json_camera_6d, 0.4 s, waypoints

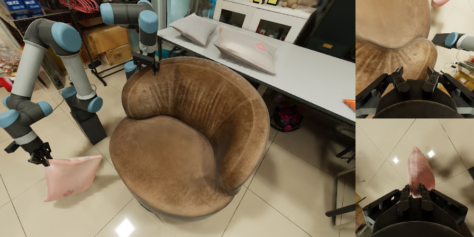R -693 228 818, 14 82 55, -17 -53 83, 26. L -173 -262 855, -21 45 87, -96 -27 -9, 72. Camera 1229, 6 -67 -74
{"right": {"position": [-0.693, 0.228, 0.818], "rotation": [-0.975, 0.213, -0.063, -0.170, -0.528, 0.832], "gripper": 0.026}, "left": {"position": [-0.173, -0.262, 0.855], "rotation": [-0.197, 0.848, -0.491, -0.958, -0.272, -0.086], "gripper": 0.072}}

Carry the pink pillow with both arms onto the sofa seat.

{"right": {"position": [-0.693, 0.221, 0.825], "rotation": [-0.986, 0.165, -0.031, -0.115, -0.531, 0.839], "gripper": 0.000}, "left": {"position": [-0.236, -0.143, 0.839], "rotation": [-0.401, 0.692, -0.600, -0.875, -0.484, 0.026], "gripper": 0.072}}
